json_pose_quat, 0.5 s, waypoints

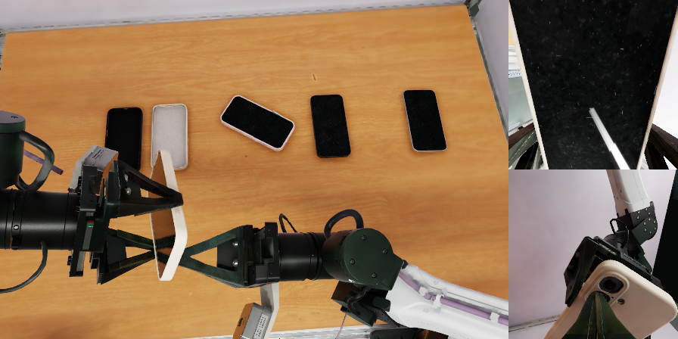R 135 64 340, 2 96 28, -3 -28 96, 0. L 169 92 363, -1 -89 -45, 50 -39 78, 75. Camera 58 -6 816, 35 -2 -94, -7 -100 -1
{"right": {"position": [0.135, 0.064, 0.340], "rotation": [0.019, -0.004, 0.600, 0.800], "gripper": 0.000}, "left": {"position": [0.169, 0.092, 0.363], "rotation": [0.508, 0.823, 0.216, -0.137], "gripper": 0.075}}

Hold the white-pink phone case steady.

{"right": {"position": [0.137, 0.070, 0.345], "rotation": [0.020, -0.009, 0.597, 0.802]}, "left": {"rotation": [0.508, 0.822, 0.216, -0.138], "gripper": 0.060}}
